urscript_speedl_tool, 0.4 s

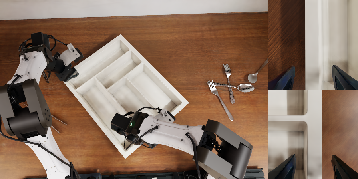R 77 850 169, 33 91 26, 65 -1 -76, 52. L -265 846 422, 32 91 26, 64 0 -77, 53. Camera 898, 0 93 37, 100 0 0

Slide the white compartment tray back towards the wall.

speedl(in_tool([0.000, 0.000, 0.000, 0.00, 0.00, -0.02]), a=5) # right
rq_move(123) # right
speedl(in_tool([0.003, 0.002, 0.001, 0.00, 0.00, 0.01]), a=5) # left
rq_move(123) # left
